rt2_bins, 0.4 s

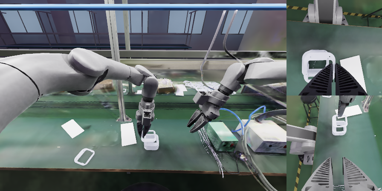R 336 -238 161, 0 41 -91, 100 0 0, 33. L 363 28 74, -9 13 -99, 0 99 13, 7. Base. Camera -117 24 627, 86 0 -50, 0 -100 0

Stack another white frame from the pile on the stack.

0 128 128 128 128 128 128 185 128 120 121 128 130 126 255 128 128 128
